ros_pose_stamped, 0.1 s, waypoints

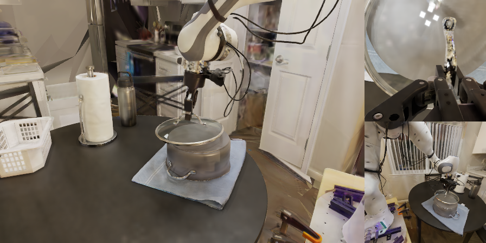R 588 -122 194, 11 7 -99, -37 93 3, 15. Camera 143 567 539, 52 -75 -41, -82 -57 0
pose: {position: {x: 0.5880, y: -0.1220, z: 0.1943}, orientation: {x: -0.189, y: 0.980, z: 0.026, w: 0.061}}
gripper: {position: 0.0153}

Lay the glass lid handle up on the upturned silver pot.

pose: {position: {x: 0.5582, y: -0.1352, z: 0.1923}, orientation: {x: -0.177, y: 0.980, z: 0.019, w: 0.091}}
gripper: {position: 0.0000}
